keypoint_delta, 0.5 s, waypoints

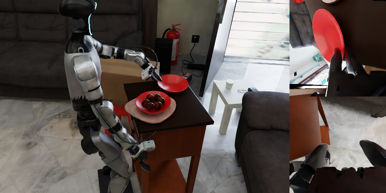R 17 929 708, 57 82 -8, 13 -19 -97, 78. L 80 725 1123, 66 73 -20, -70 69 19, 10. Camera 1509, 0 60 80, 100 0 0

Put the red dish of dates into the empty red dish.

R500500500 L500499500491509503510491498
